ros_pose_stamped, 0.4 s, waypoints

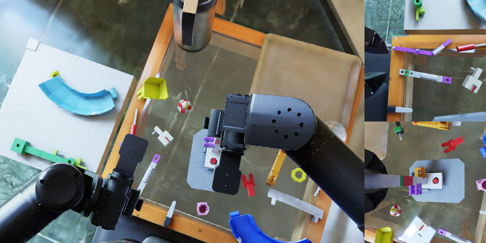R 349 -24 198, 14 3 -99, -17 99 1, 20. L 133 149 144, 0 7 -100, -4 -100 -7, 29. Camera 172 16 1086, 18 6 -98, 31 -95 0
right_pose: {position: {x: 0.3490, y: -0.0245, z: 0.1983}, orientation: {x: -0.083, y: 0.994, z: 0.011, w: 0.071}}
right_gripper: {position: 0.0200}
left_pose: {position: {x: 0.1330, y: 0.1492, z: 0.1438}, orientation: {x: -0.999, y: 0.018, z: -0.001, w: 0.034}}
left_gripper: {position: 0.0293}

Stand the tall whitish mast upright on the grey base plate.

right_pose: {position: {x: 0.3433, y: -0.0264, z: 0.1963}, orientation: {x: -0.084, y: 0.993, z: 0.012, w: 0.087}}
right_gripper: {position: 0.0000}
left_pose: {position: {x: 0.1326, y: 0.1493, z: 0.1433}, orientation: {x: -0.999, y: 0.020, z: -0.006, w: 0.029}}
